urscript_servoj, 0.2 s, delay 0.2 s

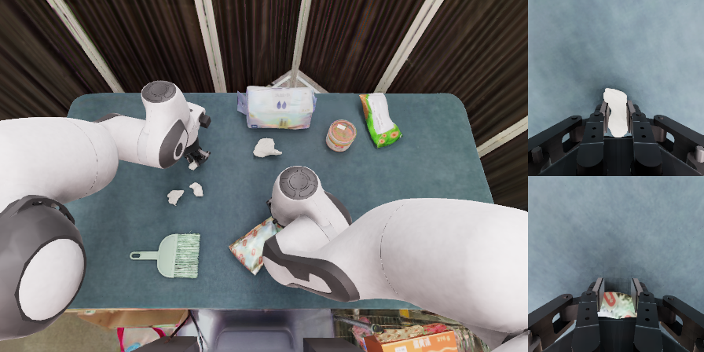R joints -16 14 33 -149 -23 160 39, 402 -92 34, 0 0 -100, -72 -70 0, 32. L joints 4 32 -10 -115 9 146 -36, 601 186 29, 0 0 -100, -36 -93 0, 20. Camera 221 -28 833, 38 0 -93, 1 -100 1
servoj([-0.2768, 0.2493, 0.5787, -2.6032, -0.3941, 2.7869, 0.6750]) # right
rq_move(160) # right
servoj([0.0656, 0.5667, -0.1677, -2.0034, 0.1600, 2.5546, -0.6281]) # left
rq_move(196) # left

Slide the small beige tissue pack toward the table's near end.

servoj([-0.2875, 0.2528, 0.5832, -2.6025, -0.3977, 2.7873, 0.6727]) # right
servoj([0.0660, 0.5565, -0.1678, -2.0141, 0.1593, 2.5528, -0.6288]) # left
rq_move(255) # left
